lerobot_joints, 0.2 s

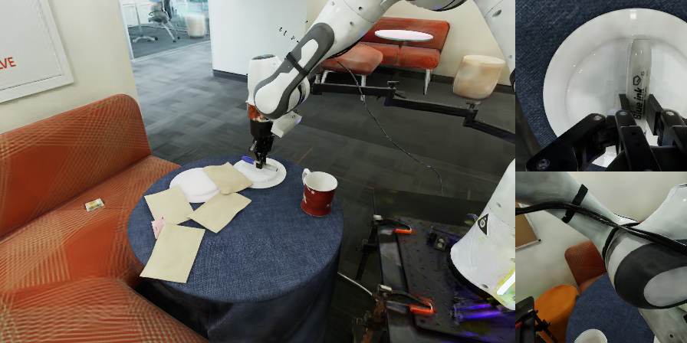R joints -46 46 15 -101 -17 145 -6, 545 -345 37, -1 1 -100, 30 95 1, 20. Camera 374 494 579, 18 -81 -56, -97 -22 2
{"j1.pos": -46.4, "j2.pos": 46.3, "j3.pos": 14.6, "j4.pos": -101.3, "j5.pos": -17.5, "j6.pos": 145.1, "j7.pos": -5.6, "grip.pos": 23}

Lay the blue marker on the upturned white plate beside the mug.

{"j1.pos": -46.0, "j2.pos": 47.8, "j3.pos": 14.1, "j4.pos": -100.2, "j5.pos": -17.9, "j6.pos": 146.1, "j7.pos": -5.3, "grip.pos": 0}
